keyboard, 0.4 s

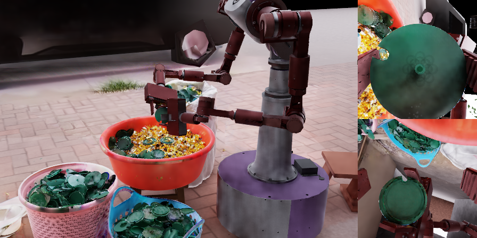R -80 654 1858, 6 56 -82, 90 33 29, 91. L -77 639 1799, -58 21 78, -3 -97 24, 76. Camera 1284, 0 34 94, 100 0 0

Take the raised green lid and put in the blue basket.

R> a1 r10 w16 i6 q11 j10 L> d1 r5 s9 k16 l2 x13
